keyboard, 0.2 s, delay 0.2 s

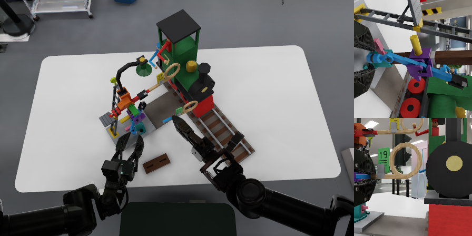R -18 719 297, -65 0 76, 1 100 0, 8. L -169 805 268, 16 27 95, 99 1 -17, 32. Camera 856, -1 92 39, 100 1 0

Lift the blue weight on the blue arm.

R> x8
